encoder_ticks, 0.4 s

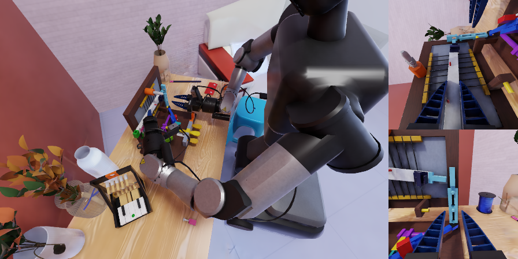R joints -36 -33 86 -79 63 79 38, 477 -154 136, 100 -1 1, -1 -100 0, 34. L joints -45 45 -55 -63 -2 -38 129, 528 43 229, 47 -87 -11, 1 12 -99, 26. Camera 220 458 796, 13 -55 -83, -97 -22 -1
1638,1672,3026,1144,2763,2941,2477,34,1532,2558,1423,1331,2024,1618,3520,26

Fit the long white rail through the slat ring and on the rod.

1638,1672,3026,1144,2763,2941,2477,33,1526,2553,1421,1338,2019,1615,3510,0
